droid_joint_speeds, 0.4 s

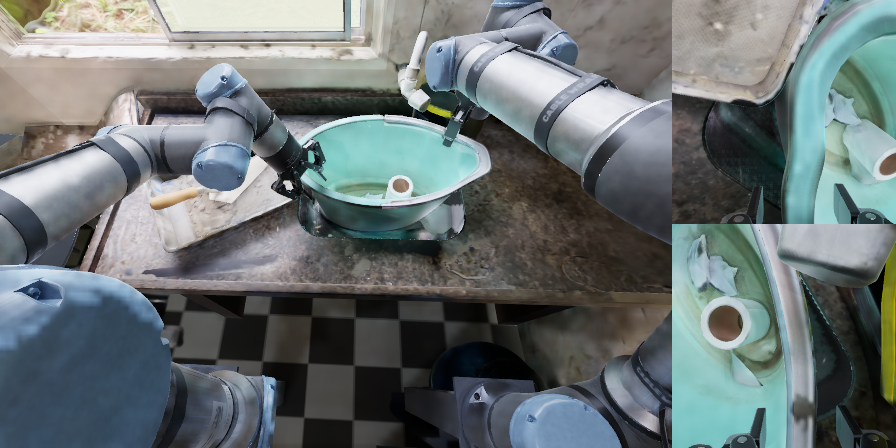R joints -76 -116 -87 -74 98 -46, 623 -251 115, -15 10 -98, 85 -49 -18, 51. L joints -88 -96 -119 -57 65 -48, 468 80 114, -2 -42 -91, 76 -59 26, 51. Camera 68 -2 743, 43 4 -90, 4 -100 -3

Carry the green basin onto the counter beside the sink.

[0.00, 0.00, 0.00, 0.00, 0.00, 0.00, 0.99, 0.00, 0.00, 0.00, 0.00, 0.00, 0.00, 1.00]
